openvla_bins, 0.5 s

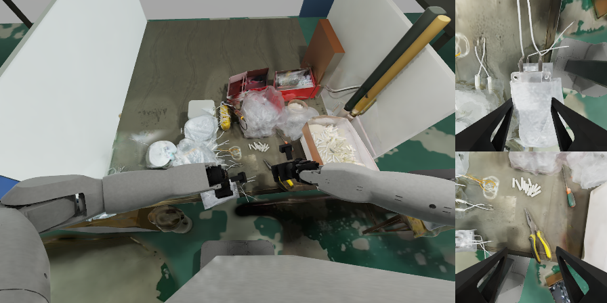R 238 77 800, -10 4 99, 97 -24 11, 85. L -12 161 828, 16 37 92, 21 89 -40, 61. Base. Head 0 63. Camera 880, -1 -45 -89

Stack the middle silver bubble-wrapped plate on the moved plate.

128 128 128 128 128 128 239 81 139 118 158 127 138 142 128 128 128 128 128
